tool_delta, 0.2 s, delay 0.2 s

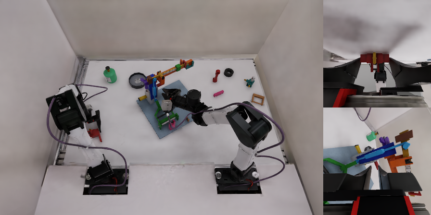R 1 795 548, -89 11 45, 13 -87 48, 20. L -383 929 387, 15 91 -39, 93 0 36, 93. Camera 950, -1 87 50, 100 1 0

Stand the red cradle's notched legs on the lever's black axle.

R500500500500500500499 L500500499500500500461
